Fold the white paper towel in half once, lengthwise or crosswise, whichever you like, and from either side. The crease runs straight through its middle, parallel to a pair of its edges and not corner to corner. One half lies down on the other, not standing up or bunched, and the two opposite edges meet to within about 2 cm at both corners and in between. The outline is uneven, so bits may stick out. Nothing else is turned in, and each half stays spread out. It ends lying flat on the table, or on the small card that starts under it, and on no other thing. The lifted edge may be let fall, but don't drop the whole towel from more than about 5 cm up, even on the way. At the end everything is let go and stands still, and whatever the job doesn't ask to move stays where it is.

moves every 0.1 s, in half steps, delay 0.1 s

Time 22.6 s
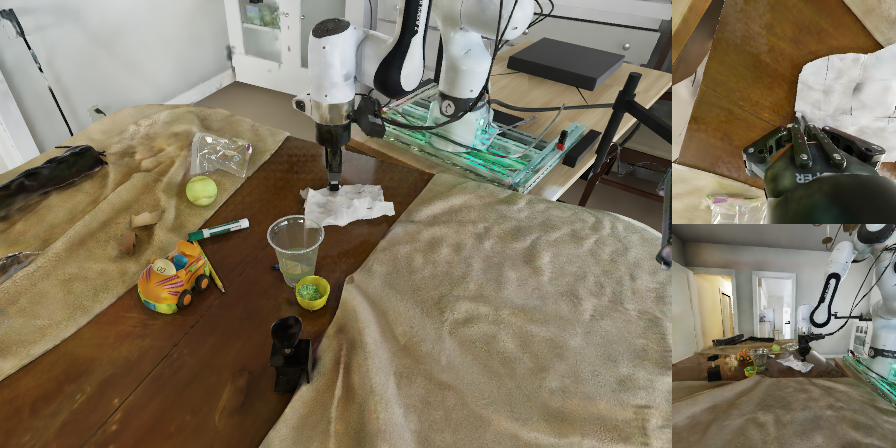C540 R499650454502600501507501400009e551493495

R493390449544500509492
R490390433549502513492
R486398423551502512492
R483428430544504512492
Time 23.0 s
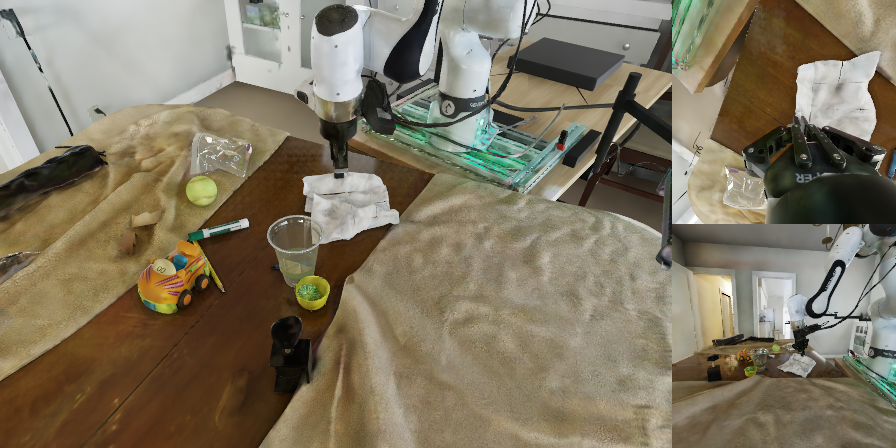C540 R502636449502597525509525403009e558490495

R479456442534504511492
R476482456525504510492
R474494467522504507492
R476496470517502508492
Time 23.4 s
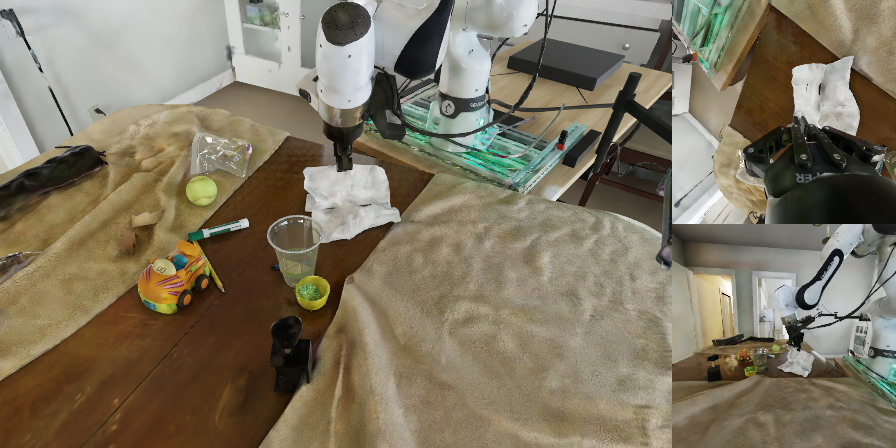C540 R503628442500592540508540409009e558492490

R478492469515502509492
R479490468515502509492
R481486467515502509492
R481490472512502511492
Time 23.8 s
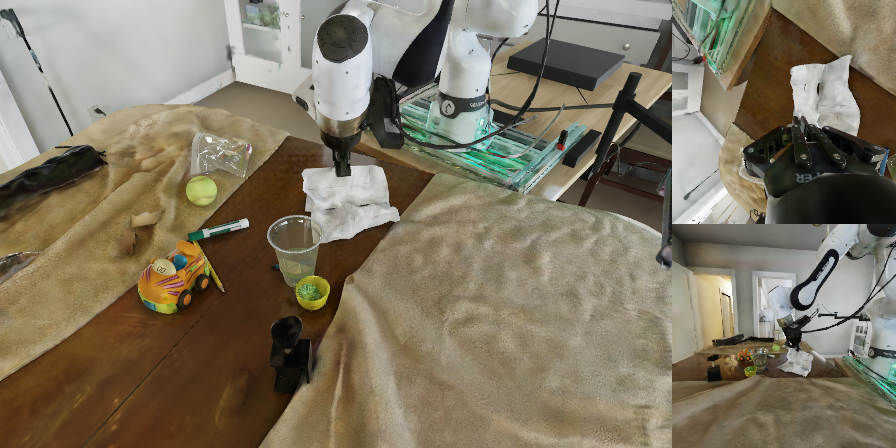C540 R502628439501589546508546411009e556494486

R480492477509502511492
R481494481507500510492
R481494486504500509492
R481494486504500509492
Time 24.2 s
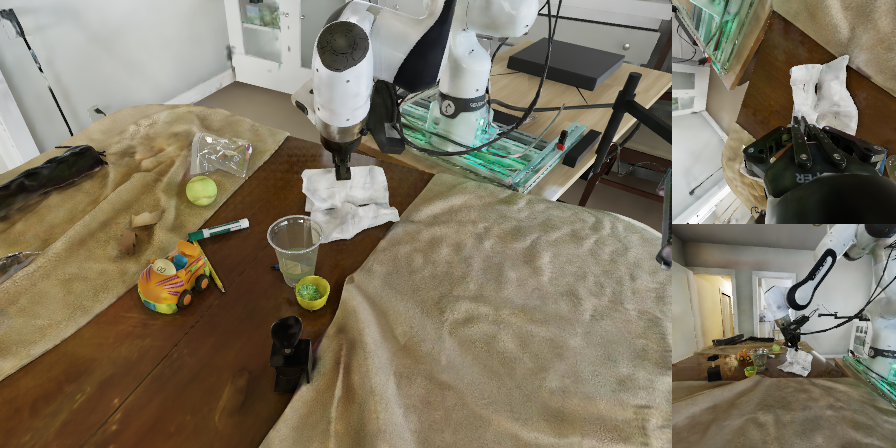C540 R502628438500587549508548413009e555495484

R482494488504502509492
R487494487503502508492
R492498491
R495500496
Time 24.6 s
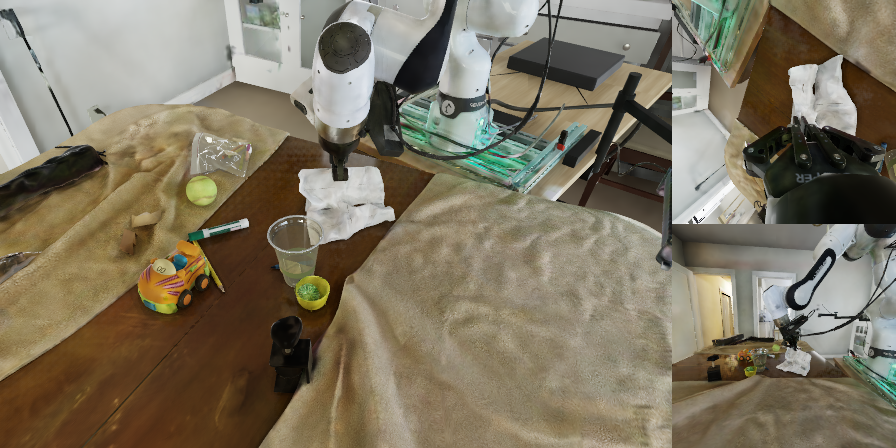C540 R500627436498587550506550413009e554495483

hold
hold
hold
hold
